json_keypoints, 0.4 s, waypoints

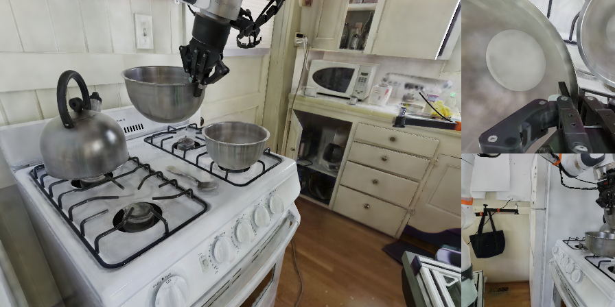R 693 -125 222, 33 -7 -94, -93 16 -33, 8. Camera 400 379 330, 33 -84 -42, -92 -38 4
{"arm": {"points": [653.6, -116.2, 335.5, 705.7, -127.0, 227.1, 679.6, -122.4, 217.7]}}

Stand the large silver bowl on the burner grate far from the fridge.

{"arm": {"points": [715.7, -249.0, 292.7, 764.1, -267.2, 183.9, 747.1, -259.5, 176.9]}}
